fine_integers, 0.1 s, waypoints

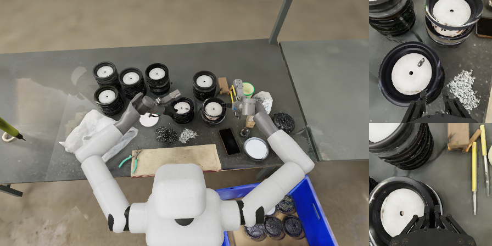R 608 -254 115, 58 25 -77, 9 -96 -25, 9. L 559 19 131, 29 -58 -76, -89 -45 1, 27. Camera -116 -9 1202, 49 -1 -87, -4 -100 -2
60792,-25413,11531,-27329,-195,-8949,877,55911,1878,13139,22542,-13769,8333,2681

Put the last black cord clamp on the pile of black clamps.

60794,-25377,11550,-27323,-325,-8945,0,60849,-825,12206,20610,-16049,7593,2738
